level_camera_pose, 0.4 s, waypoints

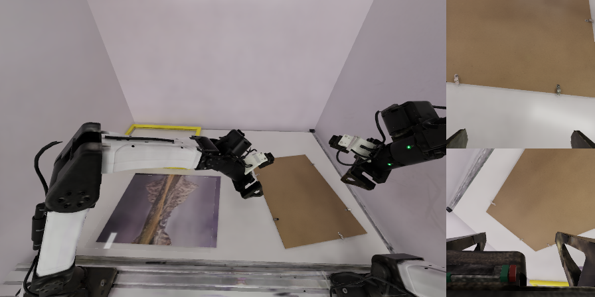R 395 363 335, -2 88 48, -65 36 -67, 90. L 115 461 352, 66 74 12, 24 -6 -97, 90. Camera 590, 1 66 76, 100 -1 0
R599591334498588548435536433090 L529615338566574512524494403090

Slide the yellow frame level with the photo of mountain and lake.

R598590332496587548433534434091 L532597342578560520526499403091
